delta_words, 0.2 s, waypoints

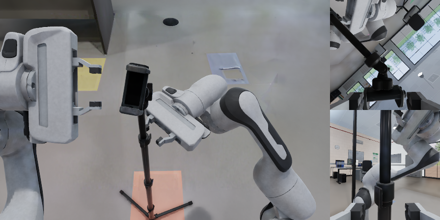R -27 469 301, -71 0 -70, -70 -2 71, 44. L -124 267 271, 100 2 0, 1 -69 73, 50. Camera 1288, 1 77 63, 100 -1 0

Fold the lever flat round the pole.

R left 8 up 7 near 8 tipnear 1 ccw 5 open 2 L open 1
